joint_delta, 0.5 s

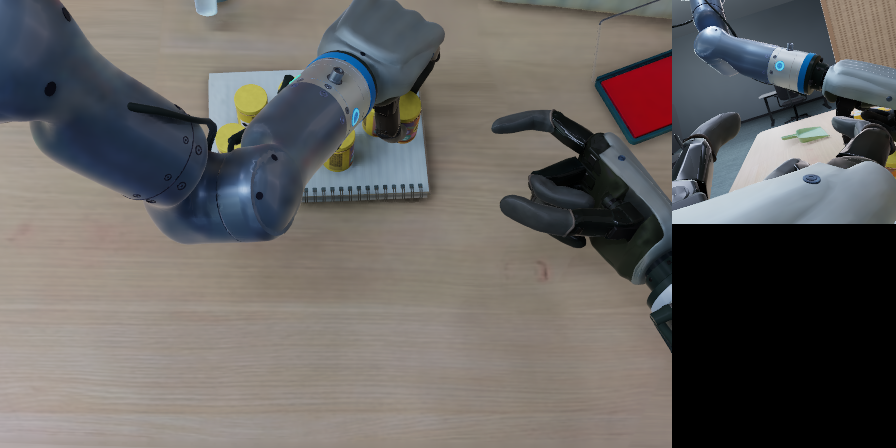R joints 32 -94 -12 -78 -80 79 76, 338 -133 203, 9 97 23, 95 -2 -30, 73, tips 17 35 138, 14 142 146, 1 82 87, -17 76 79, -36 79 73. L joints -97 -105 -1 -71 2 48 41, 447 -66 100, -12 -35 -93, 94 -33 0, 30, tips 12 54 145, 15 120 143, 21 79 98, 37 78 84, 54 84 80. Camera -8 2 879, 41 -1 -91, 0 -100 1

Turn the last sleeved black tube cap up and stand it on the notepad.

R500500500500500500500507t500500500i500500500m500500500l500500500 L529414510614539475480495t500500500r500500500
